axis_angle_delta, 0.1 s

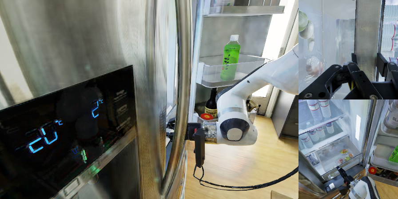R 614 -57 162, 95 28 -13, 13 3 99, 36. Camera 321 450 581, 52 -74 -42, -82 -57 -3

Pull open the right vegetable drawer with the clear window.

position: -1.7 -0.4 0.2; rotation: -0.55 -0.57 -0.61 1.1; gripper: 0.0
